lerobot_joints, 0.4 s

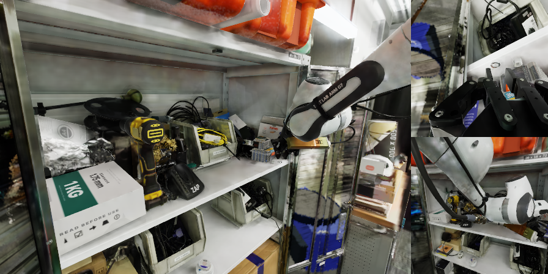R joints -24 22 7 -107 -17 160 19, 726 -217 352, 46 -21 -86, 41 91 0, 26. Camera 167 442 603, 86 -46 -21, -47 -88 1
{"j1.pos": -23.7, "j2.pos": 22.1, "j3.pos": 7.4, "j4.pos": -106.9, "j5.pos": -16.6, "j6.pos": 160.2, "j7.pos": 19.4, "grip.pos": 30}

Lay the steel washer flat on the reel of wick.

{"j1.pos": -23.6, "j2.pos": 24.4, "j3.pos": 7.2, "j4.pos": -105.3, "j5.pos": -17.3, "j6.pos": 160.9, "j7.pos": 19.8, "grip.pos": 29}
